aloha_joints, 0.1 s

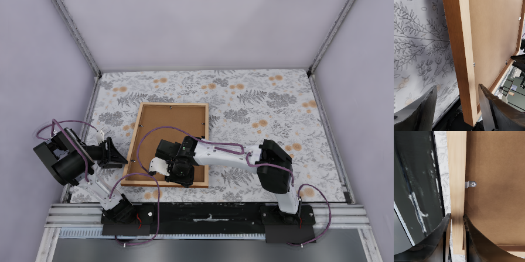R joints 70 115 94 -58 -13 -15, 102 82 90, -17 25 -95, 98 -2 -18, 15. L joints 42 104 56 -73 46 50, 196 345 67, 23 -77 -60, -1 -62 79, 54. Camera -158 19 959, 49 2 -87, 1 -100 -2
[0.733, 1.811, 0.982, -1.268, 0.806, 0.873, 0.62, 1.222, 2.014, 1.649, -1.007, -0.223, -0.259, 0.18]

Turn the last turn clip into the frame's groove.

[0.709, 1.823, 0.948, -1.238, 0.860, 0.851, 0.63, 1.224, 2.009, 1.641, -0.978, -0.215, -0.258, 0.00]
